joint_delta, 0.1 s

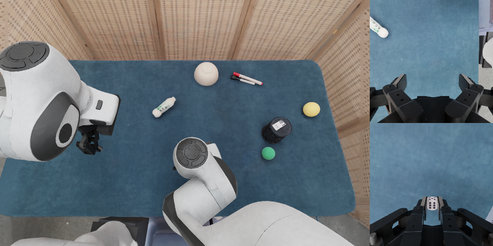R joints 23 -7 20 -161 1 156 62, 281 1 100, 4 -1 -100, -90 -43 -3, 17. L joints 0 -40 1 -154 1 112 45, 322 261 296, -4 0 -100, -100 -1 4, 85. Camera 167 7 873, 35 4 -94, 12 -99 0

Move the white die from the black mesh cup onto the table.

R518648519563401561634483
